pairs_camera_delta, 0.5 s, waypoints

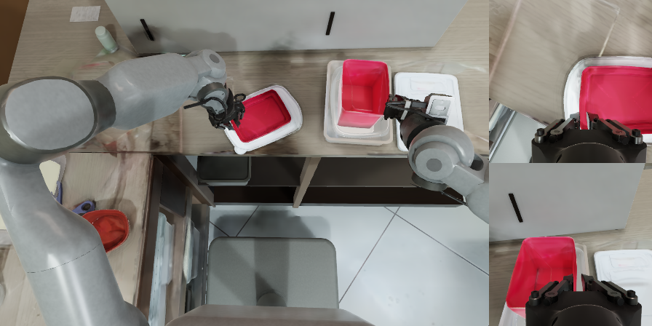R 364 -162 830, 11 -49 87, 99 10 -7, 15. L -26 -99 944, 18 24 95, 87 -50 -4, 13. Camera 918, -7 -30 -95

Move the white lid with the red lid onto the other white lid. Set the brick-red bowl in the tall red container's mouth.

R: position x=-9 y=-5 z=-8 rotation rx=-1.1 ry=+0.6 rz=-3.2 grip=+1 | L: position x=-10 y=+7 z=-4 rotation rx=-1.1 ry=+0.1 rz=-1.7 grip=+23
